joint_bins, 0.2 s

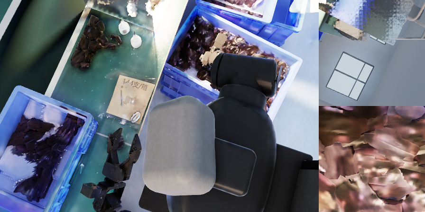R joints 18 -20 -17 -53 -93 4 -33, 50 -584 -278, -5 -34 -94, -99 16 0, 57. L joints 7 38 -31 -109 51 2 -57, 263 -34 202, 3 -97 25, -90 8 42, 63. Camera 129 35 1084, 7 -21 -98, -94 -33 0

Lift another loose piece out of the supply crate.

127 128 128 129 128 128 129 156 128 128 128 128 128 128 128 171
